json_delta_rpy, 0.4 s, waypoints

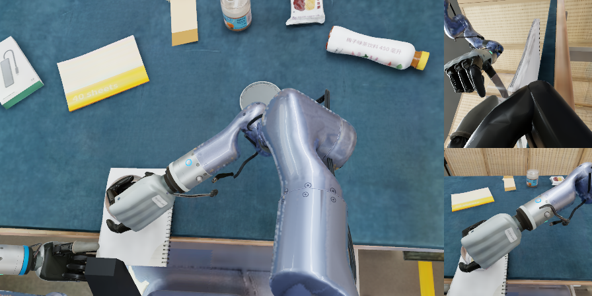R 249 103 85, 33 48 -82, -83 56 0, 105, tips -18 70 136, -24 160 138, -29 81 83, -46 75 77, -61 73 66. L 158 169 10, 44 -86 26, 12 -22 -97, 41, tips 15 91 120, 34 123 143, 31 75 86, 43 76 68, 56 77 54. Camera 24 -208 847, 39 16 -91, 8 -99 -14

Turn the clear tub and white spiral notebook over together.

{"right": {"position": {"x": 1.5, "y": 3.1, "z": -12.5}, "rotation": {"roll": 0.1, "pitch": 0.2, "yaw": -0.1}}, "left": {"position": {"x": 1.4, "y": -5.6, "z": 0.3}, "rotation": {"roll": -0.2, "pitch": 0.1, "yaw": 0.0}, "grip": 0.40}}
